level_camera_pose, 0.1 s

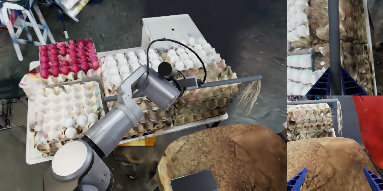R 564 681 141, -14 29 95, 99 3 14, 103. L 134 643 505, 34 75 56, 19 53 -83, 19. Camera 953, 5 80 59, 100 -6 0
R641670285486529595599503514103 L534661376534575556519553417019

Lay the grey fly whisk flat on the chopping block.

L534660376534575556518553417000
